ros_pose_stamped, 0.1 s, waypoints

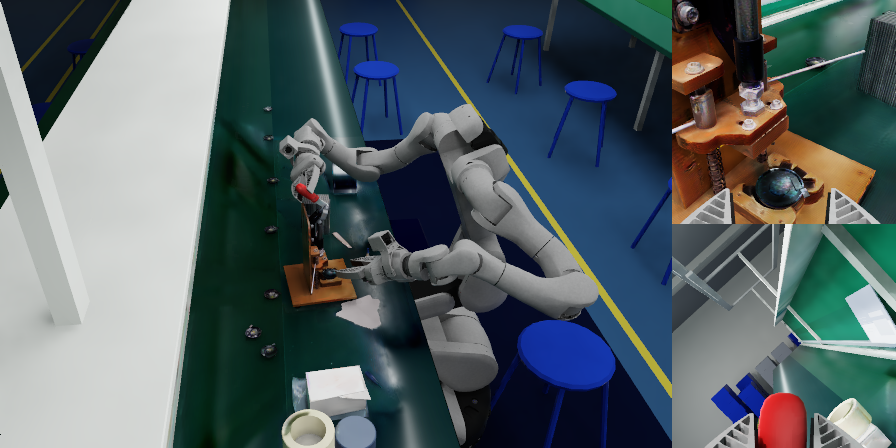R 454 120 332, 10 99 5, 73 -4 -68, 31. L 342 156 100, 57 -65 -50, -75 -67 1, 55. Camera 513 1510 1184, -8 -82 -56, -99 10 0
right_pose: {position: {x: 0.4543, y: 0.1201, z: 0.3320}, orientation: {x: -0.645, y: -0.244, z: -0.320, w: 0.650}}
right_gripper: {position: 0.0306}
left_pose: {position: {x: 0.3417, y: 0.1559, z: 0.1005}, orientation: {x: 0.792, y: -0.352, z: 0.454, w: 0.206}}
left_gripper: {position: 0.0552}

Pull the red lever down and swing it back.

right_pose: {position: {x: 0.4884, y: 0.1214, z: 0.3013}, orientation: {x: -0.688, y: -0.088, z: -0.166, w: 0.701}}
right_gripper: {position: 0.0301}
left_pose: {position: {x: 0.3417, y: 0.1557, z: 0.1005}, orientation: {x: 0.793, y: -0.351, z: 0.455, w: 0.204}}
left_gripper: {position: 0.0562}
